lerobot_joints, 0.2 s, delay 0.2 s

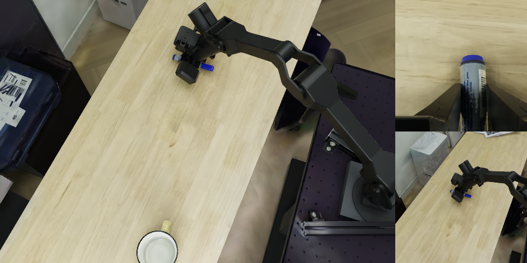R joints -29 163 128 -22 -18 -23, 582 -263 16, 60 1 -80, -1 -100 -2, 17. Camera 335 333 1057, 12 -35 -93, -95 -32 0
{"j1.pos": -29.0, "j2.pos": 162.9, "j3.pos": 128.5, "j4.pos": -22.2, "j5.pos": -17.7, "j6.pos": -22.6, "grip.pos": 20}

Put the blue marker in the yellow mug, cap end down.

{"j1.pos": -28.9, "j2.pos": 161.2, "j3.pos": 126.3, "j4.pos": -22.1, "j5.pos": -17.4, "j6.pos": -22.8, "grip.pos": 19}
